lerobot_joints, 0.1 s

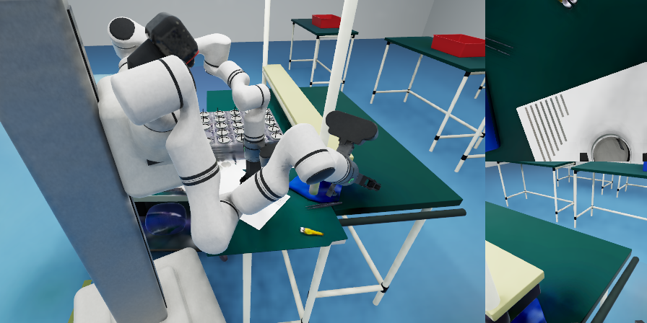R joints 12 115 -44 -115 -130 -93 147, 426 -314 204, 77 24 -58, 30 -95 0, 62. L joints -96 -116 145 59 99 76 -180, 256 -73 40, 1 0 -100, -99 -10 -1, 61. Camera -70 -654 629, 36 73 -58, 90 -44 0
{"right_j1.pos": 12.4, "right_j2.pos": 115.0, "right_j3.pos": -43.9, "right_j4.pos": -114.5, "right_j5.pos": -130.3, "right_j6.pos": -93.0, "right_j7.pos": 147.3, "right_grip.pos": 100, "left_j1.pos": -96.3, "left_j2.pos": -116.1, "left_j3.pos": 144.7, "left_j4.pos": 59.0, "left_j5.pos": 98.6, "left_j6.pos": 75.9, "left_j7.pos": -179.5, "left_grip.pos": 99}

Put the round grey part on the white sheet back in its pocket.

{"right_j1.pos": 12.4, "right_j2.pos": 115.0, "right_j3.pos": -43.9, "right_j4.pos": -114.5, "right_j5.pos": -130.3, "right_j6.pos": -93.0, "right_j7.pos": 147.3, "right_grip.pos": 100, "left_j1.pos": -95.5, "left_j2.pos": -117.3, "left_j3.pos": 145.3, "left_j4.pos": 57.7, "left_j5.pos": 99.2, "left_j6.pos": 74.8, "left_j7.pos": -179.1, "left_grip.pos": 99}
